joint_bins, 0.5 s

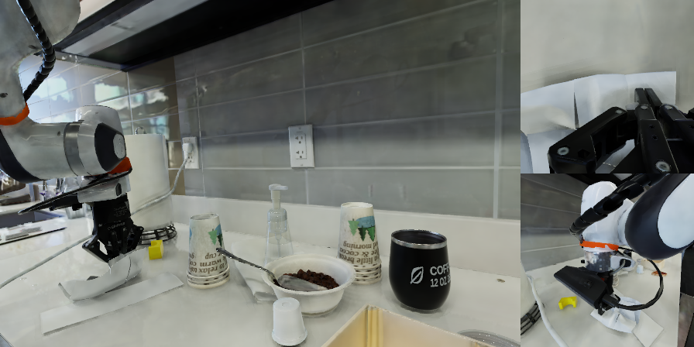R joints 15 12 30 -140 -15 153 132, 361 -345 24, 3 -3 -100, 24 -97 4, 5. Camera -311 -142 275, 72 -69 -9, -70 -72 -6

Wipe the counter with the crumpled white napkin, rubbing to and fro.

151 150 122 161 115 114 151 53
